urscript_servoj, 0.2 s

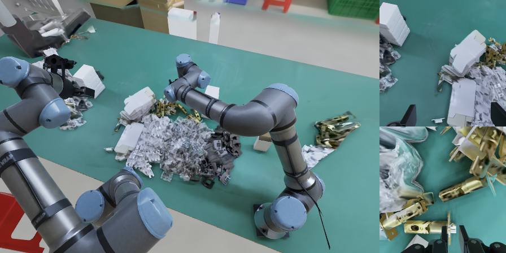R joints -47 -132 -68 -74 87 -68, 633 18 91, -1 -8 -100, 93 35 -4, 18. L joints -45 -53 -110 -86 69 42, 376 428 439, 49 -2 -87, -3 -100 1, 88. Camera -142 -27 1057, 53 3 -85, 3 -100 -2
servoj([-0.8127, -2.3013, -1.1929, -1.2877, 1.5178, -1.1791]) # right
rq_move(202) # right
servoj([-0.7903, -0.9222, -1.9170, -1.5053, 1.2036, 0.7268]) # left
rq_move(0) # left

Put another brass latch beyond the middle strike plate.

servoj([-0.8116, -2.3133, -1.2023, -1.2764, 1.5168, -1.1972]) # right
